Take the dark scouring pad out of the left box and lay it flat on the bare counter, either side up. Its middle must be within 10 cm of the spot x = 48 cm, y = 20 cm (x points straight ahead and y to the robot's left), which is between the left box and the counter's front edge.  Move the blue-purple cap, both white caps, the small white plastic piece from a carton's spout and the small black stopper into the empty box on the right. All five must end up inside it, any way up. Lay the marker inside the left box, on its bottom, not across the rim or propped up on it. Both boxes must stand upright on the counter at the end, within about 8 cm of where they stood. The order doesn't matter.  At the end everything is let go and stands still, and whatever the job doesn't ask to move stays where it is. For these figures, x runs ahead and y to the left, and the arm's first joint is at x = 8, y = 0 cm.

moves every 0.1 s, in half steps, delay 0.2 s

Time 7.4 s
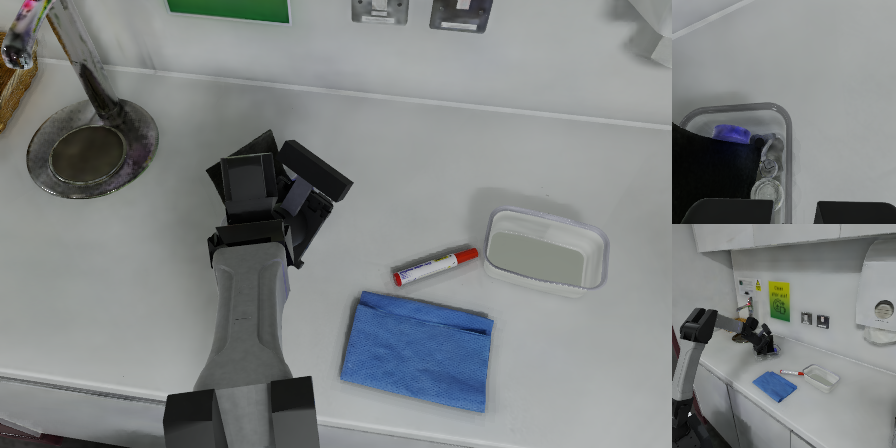C559 R485673349535570563579514441002

R507506490496496499529
R507506490496496499522
R506502495
R504500498
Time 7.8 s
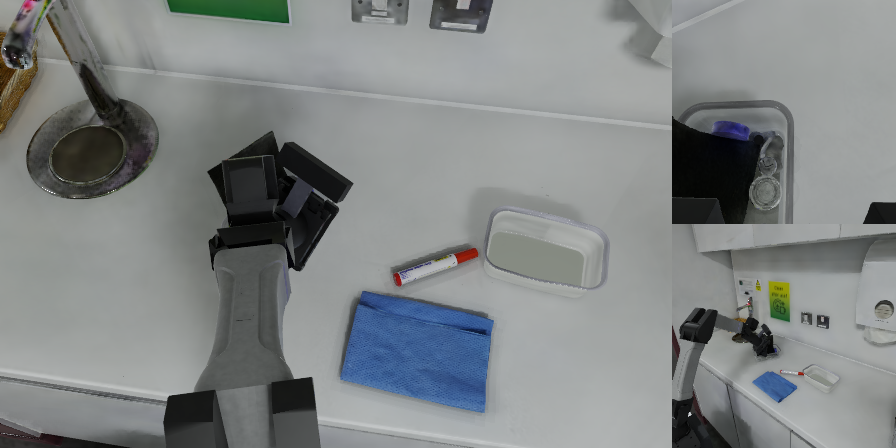C559 R485674348534570562580513442030

hold
hold
hold
hold
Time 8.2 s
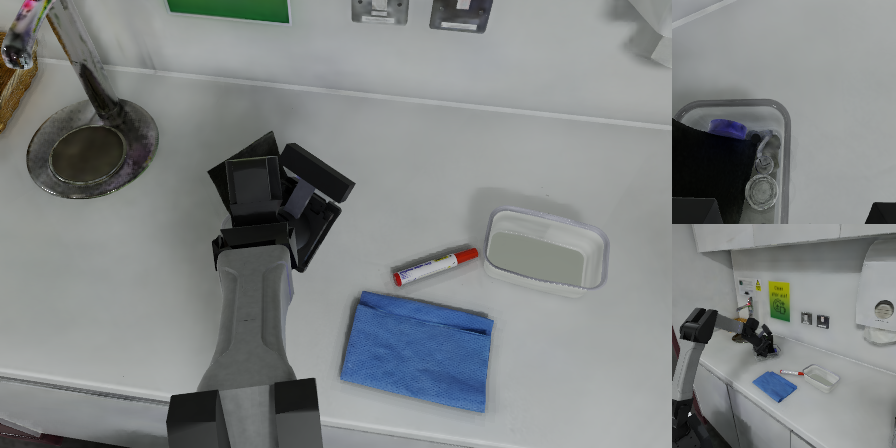C559 R486674348533571562581512443030

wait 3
R500482500502500501500
R500466500504500501500
R500440500512500501500
R497420500516500502500
R487428498513500492500
R477450494507498480500
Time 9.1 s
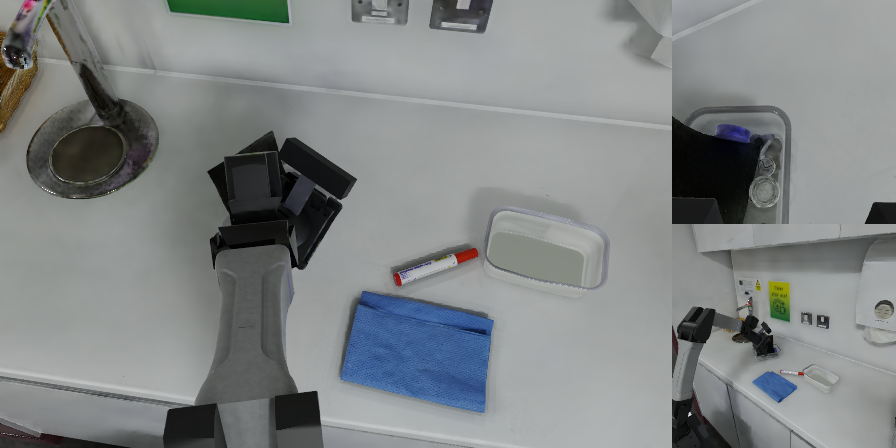C559 R486668348533569564581515443030

R462480495501498464500
R441490497499496450500
R430490499498496437500
R432492503499500428500
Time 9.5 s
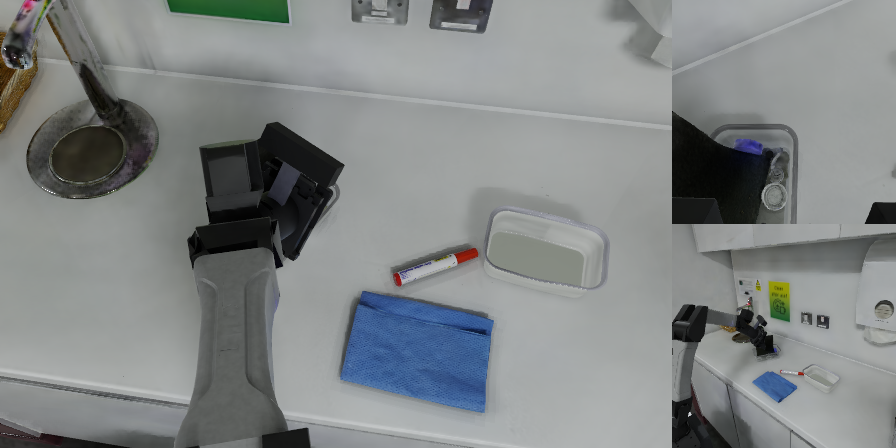C559 R483659347538563568583510445030

R433500504496502419500
R433508501494504412500
R426508504496504406500
R420502505500504404500
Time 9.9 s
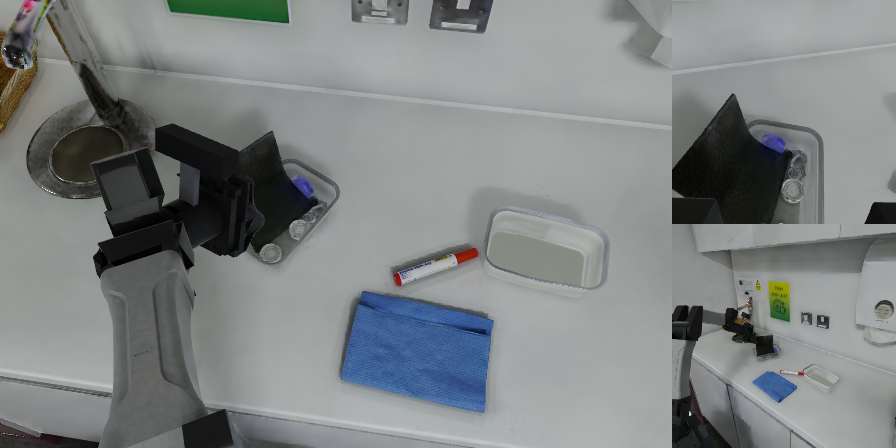C559 R468656347552547571585483450030

R430512509496506416500
R444524509489508429500
R466534517489510450500
R478542521487508466500
